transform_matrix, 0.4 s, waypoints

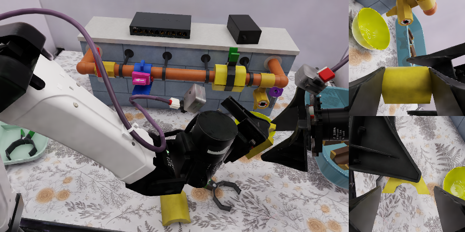R 222 -169 160, 22 89 -40, 96 -26 -4, 86. L 241 -132 161, 87 -48 -14, -10 -45 89, 69. Camera -113 2 519, 72 5 -69, 11 -99 4
right matrix: 0.143 0.965 0.222 0.222 0.376 -0.260 0.890 -0.169 0.916 -0.043 -0.399 0.160; gripper: 0.086
left matrix: 0.491 -0.100 0.865 0.241 0.754 -0.449 -0.480 -0.132 0.436 0.888 -0.145 0.161; gripper: 0.069

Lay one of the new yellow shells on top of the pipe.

right matrix: 0.135 0.968 0.213 0.211 0.383 -0.249 0.889 -0.203 0.914 -0.038 -0.404 0.178; gripper: 0.087
left matrix: 0.454 -0.095 0.886 0.239 0.718 -0.550 -0.427 -0.113 0.528 0.830 -0.182 0.180; gripper: 0.029
